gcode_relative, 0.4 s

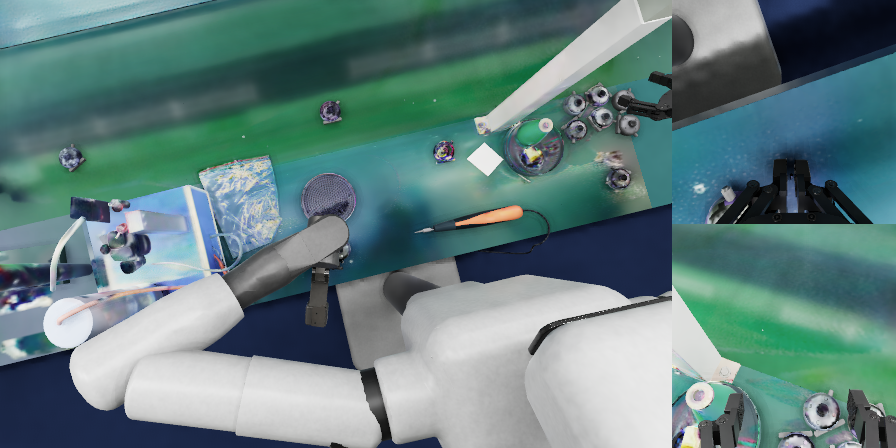R 361 -433 199, 74 32 -59, 38 -93 -3, 72. L 167 242 10, -20 7 -98, 35 94 0, 6. Camera 209 202 835, 6 -2 -100, -23 -97 0

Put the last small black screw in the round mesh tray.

T2 G91 G1 X-0.1 Y0.6 Z-1.1 A-0.2 B0.2 C-0.2 S0.0
